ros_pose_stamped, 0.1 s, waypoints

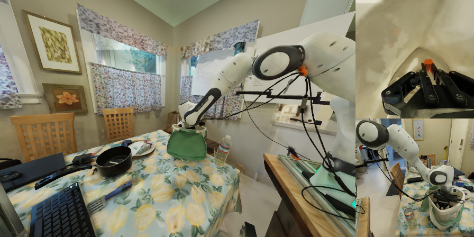R 612 -199 80, -23 -23 -94, -71 71 0, 16. Camera 449 524 477, 39 -88 -26, -91 -41 4
pose: {position: {x: 0.6118, y: -0.1992, z: 0.0799}, orientation: {x: 0.377, y: -0.911, z: 0.065, w: 0.154}}
gripper: {position: 0.0160}

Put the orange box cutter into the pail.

pose: {position: {x: 0.6150, y: -0.1962, z: 0.0771}, orientation: {x: 0.370, y: -0.917, z: 0.056, w: 0.139}}
gripper: {position: 0.0000}
